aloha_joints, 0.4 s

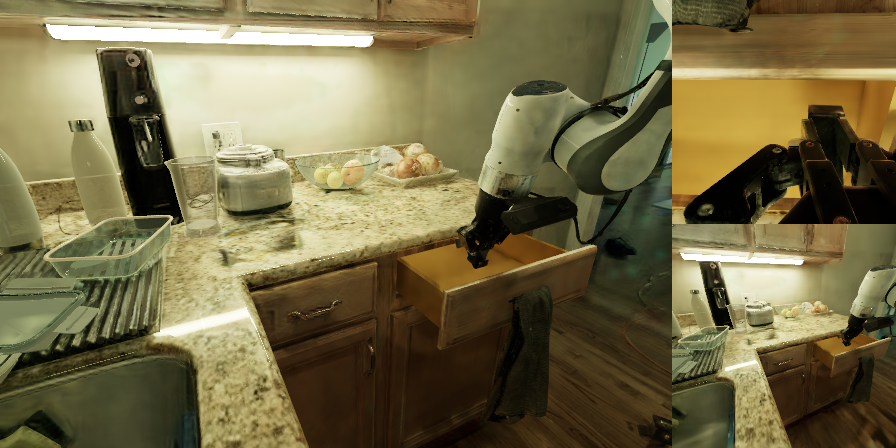R joints -22 6 32 -149 -47 163 66, 465 104 -14, 26 -12 -96, 21 97 -6, 20. Camera 104 699 314, 78 -51 -36, -56 -83 -3
[-0.377, 0.111, 0.561, -2.603, -0.816, 2.851, 1.147, 0.22]

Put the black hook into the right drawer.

[-0.339, 0.548, 0.421, -2.324, -0.601, 2.777, 0.766, 0.00]
